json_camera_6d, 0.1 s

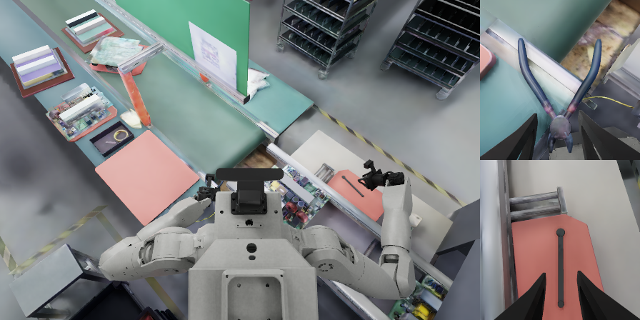R 634 98 1423, -35 1 94, 81 -50 31, 34. L -155 169 1475, 5 -6 100, 99 11 -4, 45. Camera 1458, 2 -50 -86
{"right": {"position": [0.634, 0.098, 1.423], "rotation": [-0.473, -0.864, -0.171, 0.807, -0.503, 0.311], "gripper": 0.034}, "left": {"position": [-0.155, 0.169, 1.475], "rotation": [0.107, -0.992, -0.068, 0.993, 0.110, -0.045], "gripper": 0.045}}

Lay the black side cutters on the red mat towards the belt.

{"right": {"position": [0.635, 0.099, 1.423], "rotation": [-0.474, -0.864, -0.171, 0.806, -0.503, 0.310], "gripper": 0.035}, "left": {"position": [-0.156, 0.172, 1.479], "rotation": [0.109, -0.992, -0.067, 0.993, 0.112, -0.044], "gripper": 0.000}}
